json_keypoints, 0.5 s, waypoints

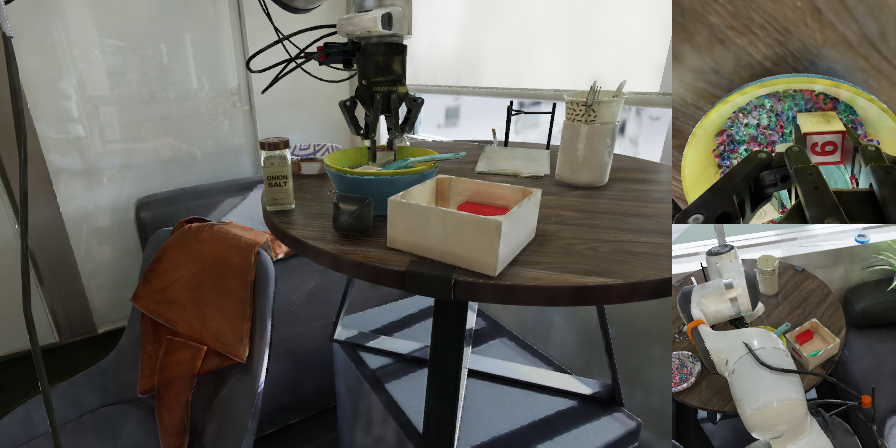R 647 -269 69, -9 -4 -100, 80 -60 -4, 30. Camera 76 -607 215, 74 57 -37, 59 -80 -5
{"arm": {"points": [657.6, -263.8, 188.6, 627.6, -254.0, 70.2, 667.1, -283.9, 68.1]}}

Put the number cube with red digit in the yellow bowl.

{"arm": {"points": [657.4, -260.5, 181.8, 640.4, -264.6, 62.6, 656.2, -277.1, 62.5]}}
